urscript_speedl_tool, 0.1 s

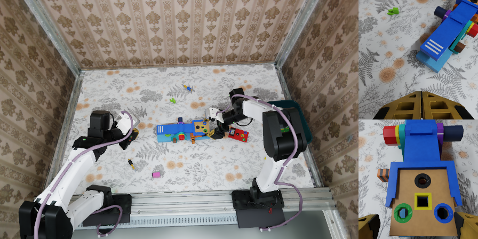R 108 863 448, -77 64 -6, -6 2 100, 71. L -199 789 393, 54 67 51, 69 0 -73, 0. Camera 939, -2 87 49, 100 2 0

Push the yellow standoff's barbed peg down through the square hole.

speedl(in_tool([0.002, 0.009, -0.021, -0.04, 0.01, -0.02]), a=5) # right
rq_move(61) # right
speedl(in_tool([0.000, 0.000, 0.000, 0.00, 0.00, 0.00]), a=5) # left
rq_move(255) # left
